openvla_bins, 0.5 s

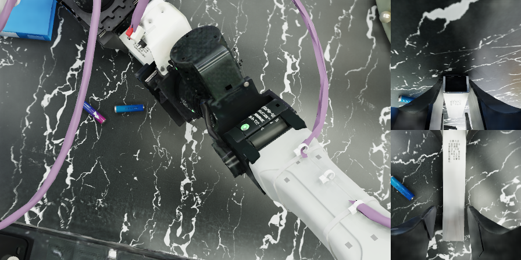R -29 -72 740, -50 -39 77, 70 -71 10, 42. L -102 -142 778, 10 21 97, 70 -71 8, 28. Camera 767, 0 -13 -99

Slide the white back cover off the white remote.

128 128 128 128 128 128 117 128 128 128 128 128 128 51
